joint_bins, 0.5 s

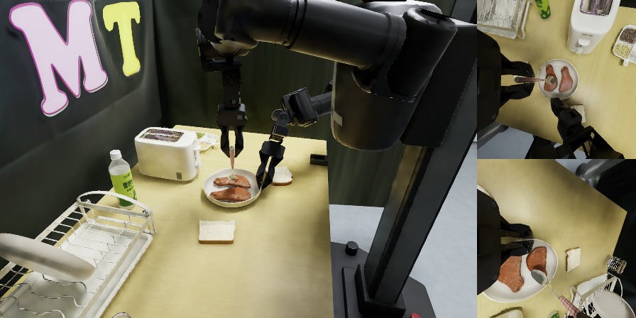R joints 2 -36 41 -123 29 30 52, 284 -15 40, 16 59 -79, 97 5 24, 3. L joints 71 162 67 -100 107 68 6, 375 43 196, 1 -3 -100, -98 -22 0, 13. Camera 171 805 662, 20 -83 -52, -97 -23 0

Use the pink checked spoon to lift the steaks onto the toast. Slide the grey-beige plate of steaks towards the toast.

128 128 128 128 128 128 128 0 130 138 126 138 124 128 121 0
